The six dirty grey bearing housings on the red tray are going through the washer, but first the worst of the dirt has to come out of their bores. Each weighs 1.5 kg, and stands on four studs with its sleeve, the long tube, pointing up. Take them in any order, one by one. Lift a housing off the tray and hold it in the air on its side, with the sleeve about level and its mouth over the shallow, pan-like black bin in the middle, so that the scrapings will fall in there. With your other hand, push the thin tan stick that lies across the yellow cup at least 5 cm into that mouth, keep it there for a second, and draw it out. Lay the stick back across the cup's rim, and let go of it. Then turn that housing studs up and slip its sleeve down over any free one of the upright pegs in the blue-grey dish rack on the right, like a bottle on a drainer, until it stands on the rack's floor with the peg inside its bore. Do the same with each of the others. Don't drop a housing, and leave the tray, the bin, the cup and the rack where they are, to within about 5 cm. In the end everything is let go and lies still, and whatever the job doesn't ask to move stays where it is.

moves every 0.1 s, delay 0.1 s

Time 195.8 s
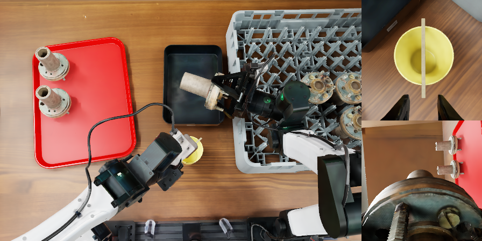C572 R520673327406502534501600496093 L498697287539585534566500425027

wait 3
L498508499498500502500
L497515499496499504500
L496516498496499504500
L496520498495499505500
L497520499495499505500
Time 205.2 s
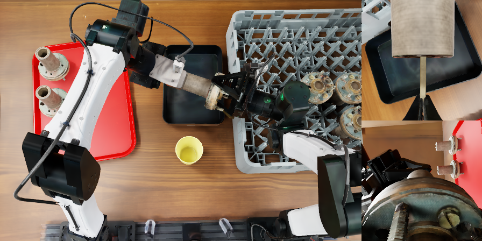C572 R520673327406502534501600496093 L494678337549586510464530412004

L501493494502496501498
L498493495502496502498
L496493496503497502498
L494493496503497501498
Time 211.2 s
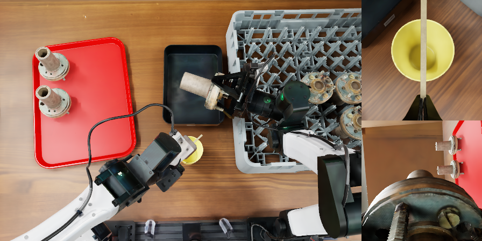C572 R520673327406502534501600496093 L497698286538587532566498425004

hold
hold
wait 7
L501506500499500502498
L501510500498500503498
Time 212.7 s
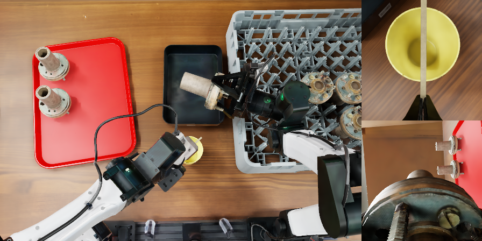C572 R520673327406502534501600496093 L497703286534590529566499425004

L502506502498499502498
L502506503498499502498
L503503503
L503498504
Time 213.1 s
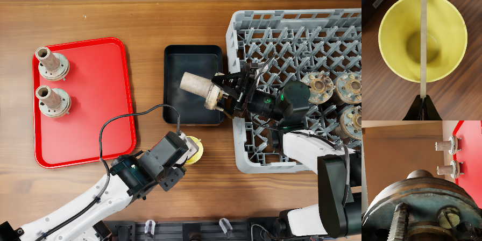C572 R520673327406502534501600496093 L497707285530592526566499425004

L503496504
L503496503
L502496503
L502496503
L502496503
L502496503
L502496503
L502496503
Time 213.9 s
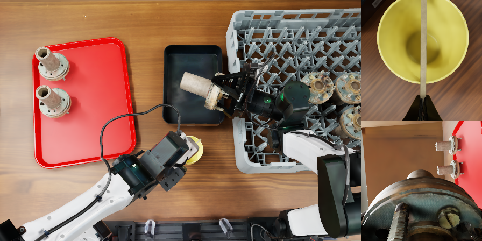C572 R520673327406502534501600496093 L497707286530592526566499425004

L502496503
L502497502
L501498502
hold
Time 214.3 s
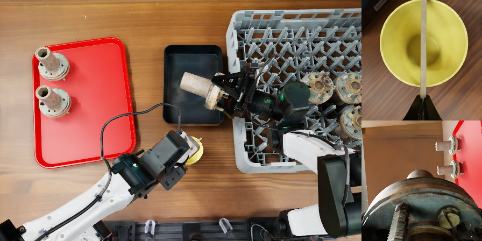C572 R520673327406502534501600496093 L497706286531592526567499425004

hold
hold
L500500500500500500520
L500500500500501500520
L500500500500500500513
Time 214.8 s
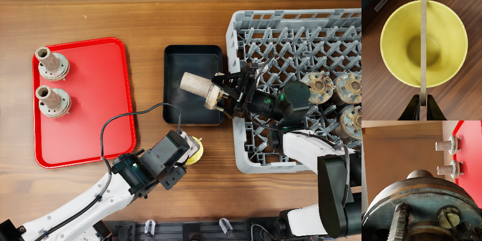C572 R520673327406502534501600496093 L497706286531591526567499426015

hold
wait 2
L497491497
L494482494
R504500500502501496490 L483474499501496500540
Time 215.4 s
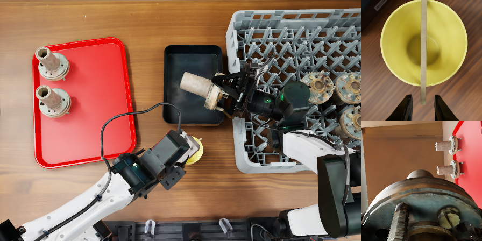C572 R520673327406502534501600496093 L497705286530592525567499426022

R508500499504502493490 L475469507503492498540
R508496498507502492490 L475472510503491498533
R511483498516502490490 L471478515503489498515
R513476496519501488490 L468482518502487499508
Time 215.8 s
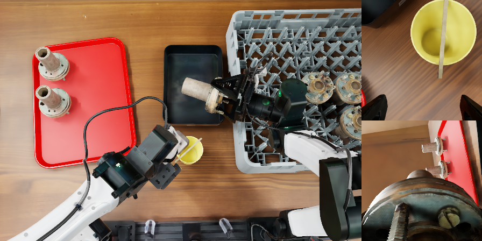C572 R521680327408513536508599486093 L490697287528592528573499431071

R512475495521499487490 L464483520502486499500
R507473497521496491490 L476486513502491499500
R506471497521495491490 L477487512502492499500
R506472495518494489490 L472486514502490499500
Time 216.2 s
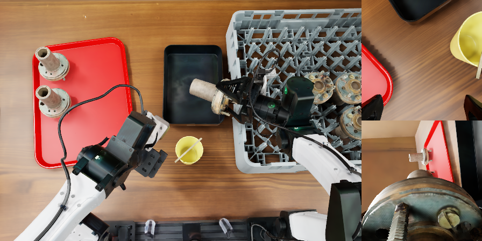C572 R526681326413524542522597491093 L480693294523591534583500444075

R507472492518493488490 L465484518502487499500
R503469494519492492490 L476487512502492499500
R502466495520491493490 L476489511502492499500
R502466494517490492490 L472491512501491499500
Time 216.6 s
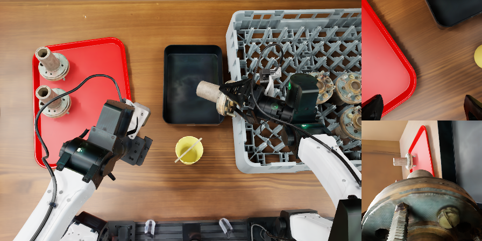C572 R530683326419536545538592494093 L470689300517591539590502457075

R504467492516489491490 L465490516501487498500
R500466493516489495490 L476493511500492498500
R500465494517489495490 L476497510499492499500
R500465493515488494490 L472498512499491499500
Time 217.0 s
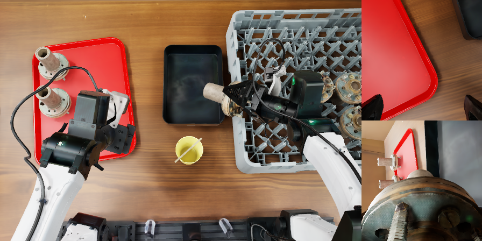C572 R534683325425547546552585498093 L460686306511590543595502470076

R501465491514488493490 L465497515500488499500
R497465494515488497490 L476498510500492499500
R498465495514488497490 L477498511501492498500
R499465494512488496490 L472498515501491498500
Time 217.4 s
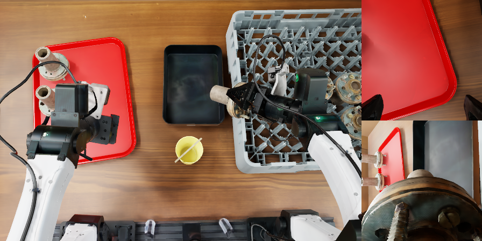C572 R538683324431557546564577502093 L449686310505590543599502484076

R501467492512488494490 L464498519502488498500
R498467495512488498490 L475499514501492499500
R499467495512488498490 L475500513501492499500
R500468495510488497490 L471500515502490499500
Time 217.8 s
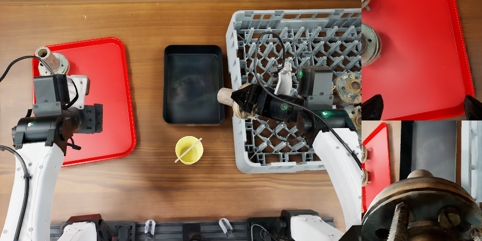C572 R542683323438565544574567505093 L439685315500590544600502497076

R502470494509487495490 L463500518502487499500
R498471496510488498490 L473500512501490498500
R499472497510488498490 L472500513501490498500
R500475495507488497490 L468499515502488498500
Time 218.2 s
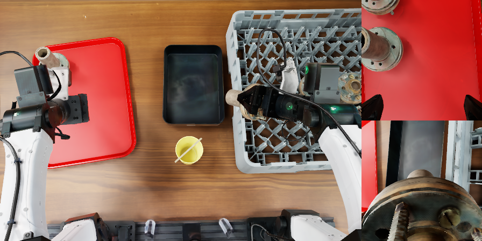C572 R547682322446572543582556511093 L429686320494589545600502509076

R503476494506488495490 L462500519502485498500
R499478497507489499490 L473501513501488498500
R502480498506489497490 L472501512501488499500
R504482496504489495490 L467500514501486499500
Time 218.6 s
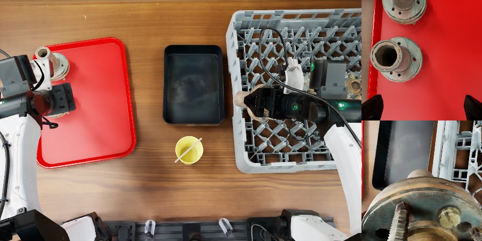C572 R551680321453578541588545516093 L419686326490589545598500521076

R506484495503489494490 L461500516502484499500
R513487497502487491490 L466501513501486499500
R519490496501486488490 L471501510501488499500
R524494495499485486490 L481500506501491500500
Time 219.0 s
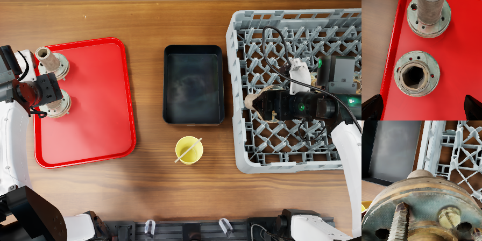C572 R557678319462584538592532522093 L409686331485588545594499534076

R528497495499484484490 L489500502500494500500
R530498494497483484490 L495501499500496500500
R532500494496482483490 L496501499
R534501493495481483490 L496502498
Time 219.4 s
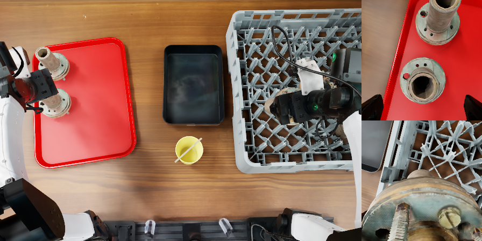C572 R569678317477592531594513532093 L406686332482588545593499538076

R535502492493481483490 L496502498
R537503489491481483490 L497502498
R536504489491481484490 L498502498
R526504491492484489490 L499502499
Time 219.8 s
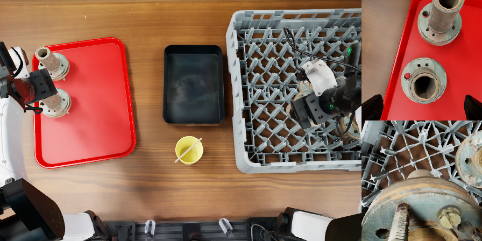C572 R581678315491597524589497546093 L405686332482588545592499539076

R523504490492486491490 L499502499
R519504490491487493490 L500502499
R518504489491488494490 L500502499
R517504489491490494490 L501502499
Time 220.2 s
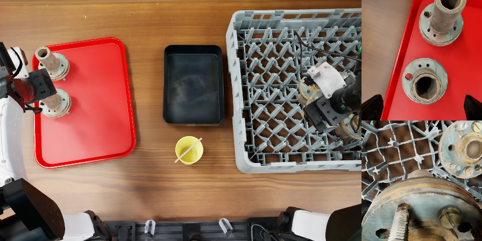C572 R589679315499598520581489557093 L405686332481588545592499540076

R514503489492492495490
R511503489492493496490 L501502499
R510503490492494497490 L501502499
R510503490492495497490 L501502499
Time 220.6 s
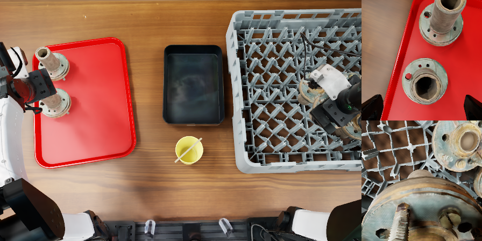C572 R593679314503598517576486563093 L405686332481588545592499540076

R511503489491495497490 L501502499
R511503489491496496490 L501502499
R509503489492496497490 L501502499
R506503490493498498490 L501502499
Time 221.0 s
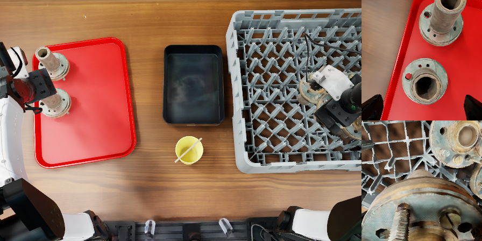C572 R596679314505599515573486566093 L405686332481588545592499540076

R504503490493498499490
R503503490493499499490
R503503490494499500490
R502503491494500500490
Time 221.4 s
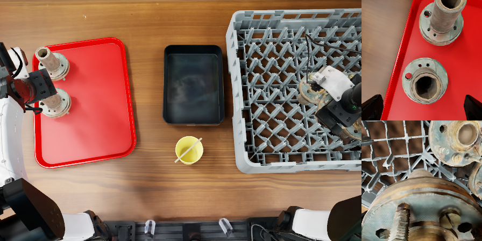C572 R596680313506599515572486568093 L405686332481588544592499540076

R502503492495500500490
R502502495496500499490
R501500498
R501500498
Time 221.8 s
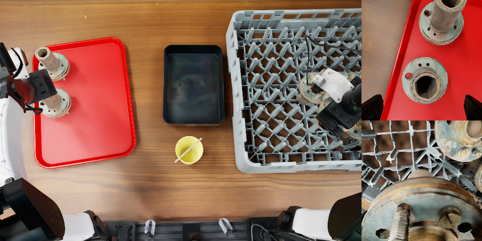C572 R597680312506599510572489568093 L405686332482588544592499540076

hold
hold
hold
R499504499498500501490 L500506501
R499508499496500502490 L500513502
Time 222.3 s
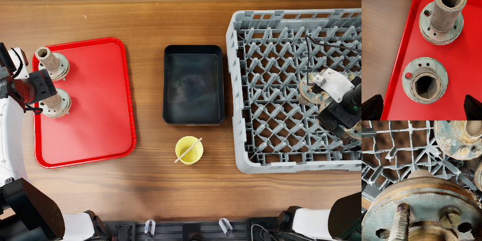C572 R597680311506599510572489568093 L405686332481588545592499540076

R499513499495500502490 L500527504
R500515501494500503490 L500537505
R500515501494500503490 L500542503
R500515501494500503490 L501542502
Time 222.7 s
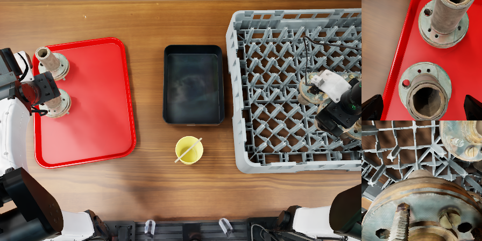C572 R597684311505600504572494569093 L404695334481587546592499540076

R500514501495500502490 L501539502
R500513501495500502490 L500538502
R500513501495500502490 L501531501
R500515501495500502490 L501524500
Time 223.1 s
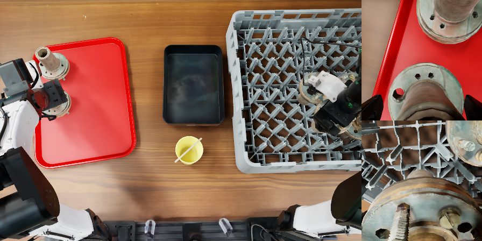C572 R597688312502600498572499569093 L403708335481587545592499540076

R500516500495500502490 L501512500
R500516500495500502490 L501504501
R499520499497500502490
R498523497499500501490
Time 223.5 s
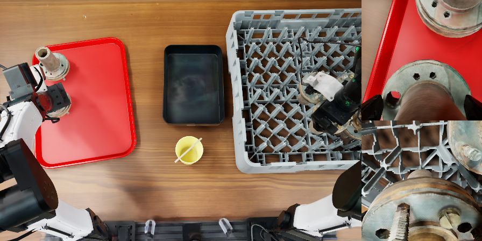C572 R598692313501600495572503569093 L404713335482588544592499540076

R497519494
R496523490499500501490
R496522490
R496522490500501500490
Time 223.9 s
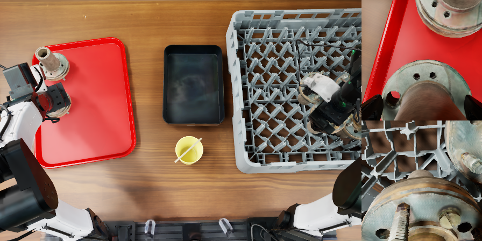C572 R598697314501600496572502569093 L404713335482588544592499540076

R496517490
R496515490501501500490
R496513490
R496512490501501500490
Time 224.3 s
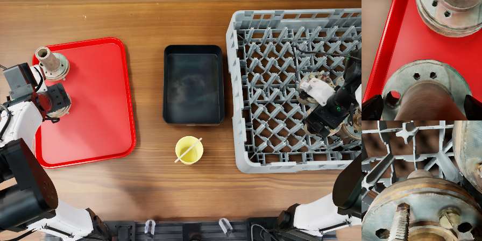C572 R598702314502600497572501569093 L404713335482588544592499540076

R496510490502501500490
R496509490
R496509489
R496508489
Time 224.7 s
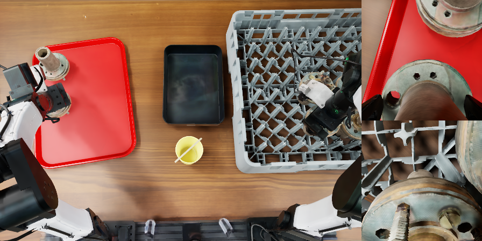C572 R598703314503600500572498569093 L404713335482588544592499540076

R496508489
R496508490
R496508490
R496508490
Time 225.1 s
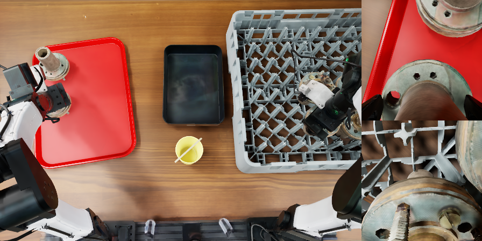C572 R598703314503600501572497569093 L404713335482588544592499540076

R497508490497500501490
R497507492497500501490
R498505493497500501490
R498505493497500501490
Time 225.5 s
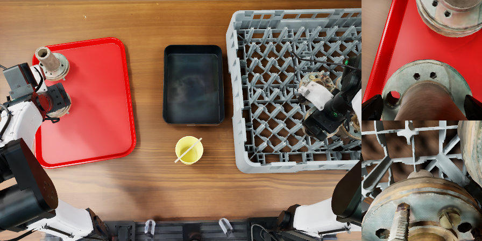C572 R597704313503600502572496569093 L404713335482588544592499540076

R498505493497500501490
R498505494497500501490
R499505495497500501490
R499505495497500501490
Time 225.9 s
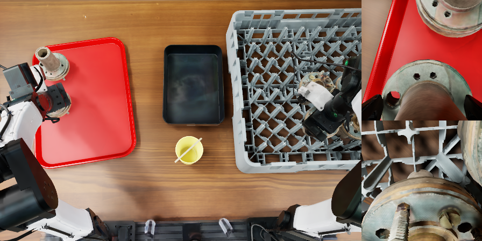C572 R597704313503600503572496569093 L404713335481588544592499540076

R499505496497500501490
R499505496
R499504496
R499504496
R499504496
R499504496
R499504497
R499504497
R499504497
R499504497
R499504497
R499504497
R499504497
R499504497
R499504497
R499504497498500501514 L500500499500500500460
R499504497 L500500500500500500460
R499504497 L500500500500501500460
R498503501 L499500499500500501460
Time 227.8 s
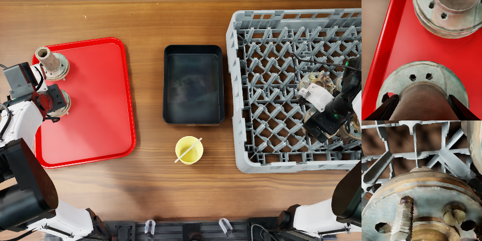C572 R598704311504600500573497569094 L404713335482588544592498540046

R495501505 L499500499499500501460
R495500505 L499500499499500501460
R497492506505499500500 L499491499502500501490
R498483507508500499500 L499481499504500502490
R499471508513500497500 L500463500507500504490
R499459510517500496500 L502446500511500506490
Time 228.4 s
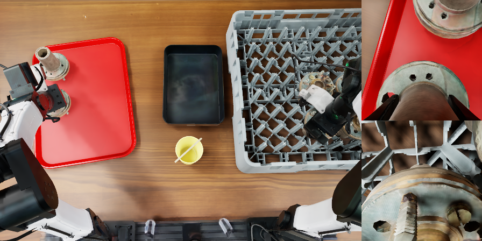C572 R599705311505600499573497568095 L404713335482588544592498540046

R500444510522500493500 L512437501513502500490
R500438509525500492500 L520429508517503495490
R500452508519500494500 L516430517520503496490
R500470507512500496500 L510431526523503498490
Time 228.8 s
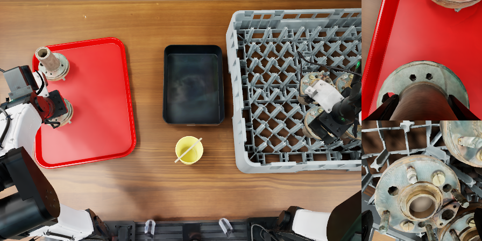C572 R598692311510598516572482567095 L408712328486592536591498541046

R501485506507500498500 L504434528523502501490
R495478507510502500500 L516432527523503495490
R495478507510502500500 L515432526522503496490
R496479507510502499500 L513432527522503497490
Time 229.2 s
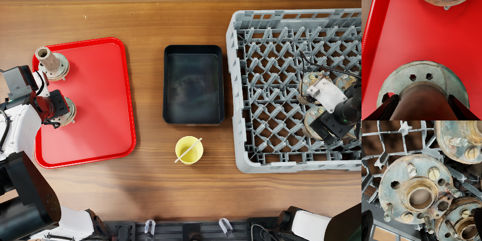C572 R598689311510598520573479566095 L410710328491592537591493541046

R498482507508501499500 L507432530523503500490
R499485507507501498500 L503433530523502502490
R500485507507501498500 L501433529523502503490
R500485507507501498500 L501433529523502503490
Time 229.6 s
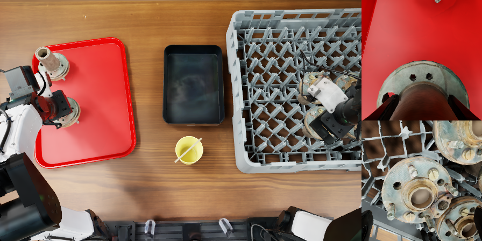C572 R597687311509597522573479564095 L413710328494593538591489540046

R495478507511503500500 L515431528523504496490
R494479506510503501500 L517438525520504494490
R486483506510506507500 L530448517515505488490
R479489507509509512500 L540460508510506483490
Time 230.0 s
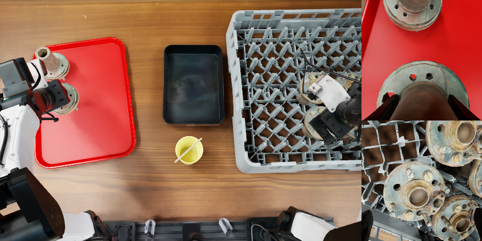C572 R595683312510595529575474561095 L416698334498586550591481537046

R481493506507508512500 L535470503508505484490
R478494506507509514500 L539468505509506482490
R475495505507509517500 L541462507511506480490
R478496504506508515500 L536461506511505483490
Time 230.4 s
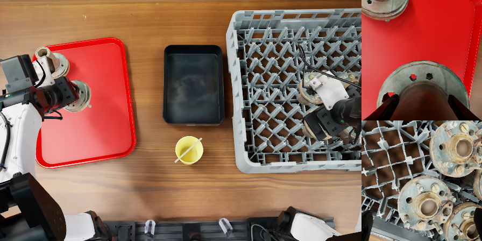C572 R589680313501593536582479552095 L425696334513586550588467534046

R476494505506508516500 L542459507511507480490
R473494506506509518500 L547457507512508477490
R477495505504507516500 L541460506511507480490
R476495504504507518500 L546459504511508477490
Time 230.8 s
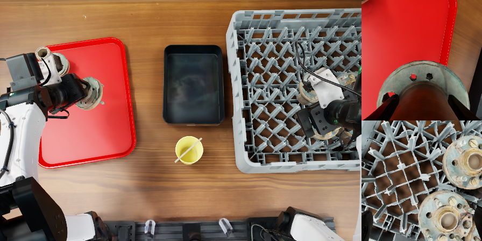C572 R582679314490590542589489544095 L435692335526582551583454531046

R473494505504507519500 L551458504511508475490
R476495504503506516500 L544461503511508477490
R475494504503506518500 L550462501511510475490
R473494504503506520500 L554464497509511472490
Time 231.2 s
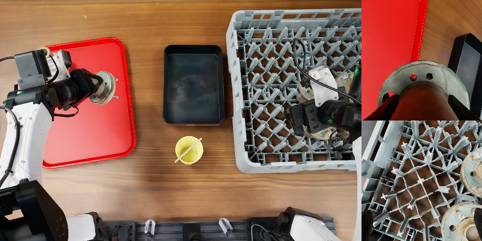C572 R575677316479586546592502538095 L444688337539575554576441527046

R477495503502505517500 L548469494507510475490
R475494503501505519500 L554472489505513473490
R473493504501505521500 L558475485503515471490
R477495502501504518500 L550478485503513474490
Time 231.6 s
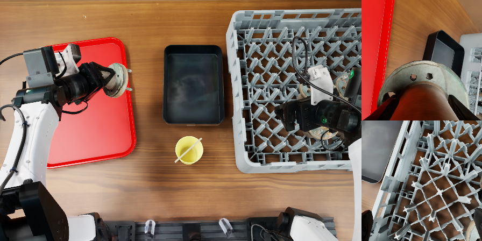C572 R568676317467580550593517533095 L455684340552565556567429521046

R475494502500503519500 L554478484502515472490
R473494502500503521500 L557479483502516470490
R477494502499502518500 L549481482501515473490
R476495500498502520500 L552484479498517471490
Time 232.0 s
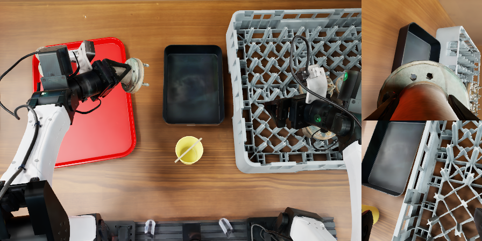C572 R561675318455573552589534530095 L466680342564552556556418512046

R475494502498502521500 L555487478497518470490
R478496501498501518500 L546491478496517474490
R477495500496501519500 L548495475492519473490
R475494501496500521500 L550499475492520472490
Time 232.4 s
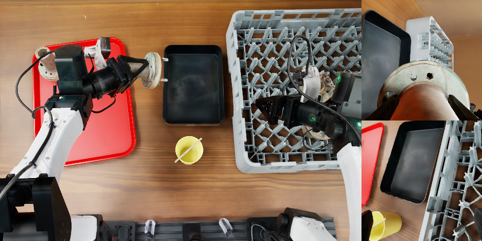C572 R555674319444564553582549527095 L479676342577535552540408503046

R478495500497500518500 L541502478491517477490
R477496499495500520500 L542504474488518477490
R475496500494499521500 L544504475489519477490
R479497499494499518500 L535504478489516481490
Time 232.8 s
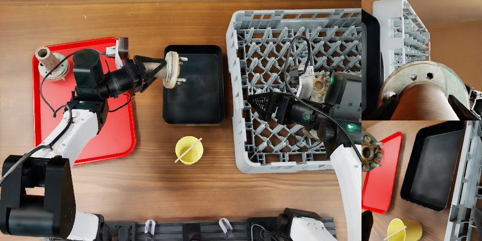C572 R549673320434553553572564526095 L492673342588516544520402495046

R478498498492498520500 L529509478486514485490
R475500499491497522500 L523510481488512488490
R471501499489496525500 L513509487490507492490
R470505498485495526500 L505510490490504496490
